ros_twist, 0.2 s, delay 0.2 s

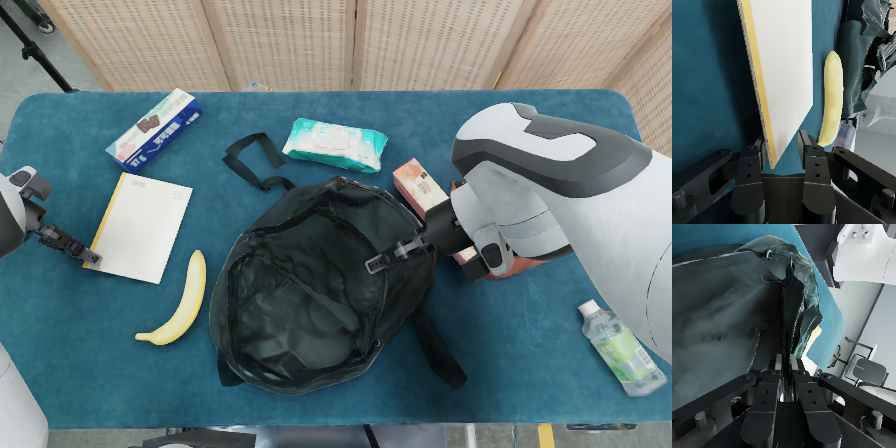R 371 -57 169, -29 72 -63, -47 46 75, 6. L 376 488 29, -31 -78 -54, -16 -51 84, 30. Camera 165 -9 841, 37 4 -93, 9 -100 0

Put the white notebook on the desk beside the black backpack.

right_twist: {linear: {x: 0.000, y: 0.000, z: 0.000}, angular: {x: 0.00, y: 0.00, z: 0.00}}
right_gripper: {position: 0.000}
left_twist: {linear: {x: 0.028, y: 0.079, z: 0.034}, angular: {x: 0.44, y: -0.18, z: -0.02}}
left_gripper: {position: 0.030}
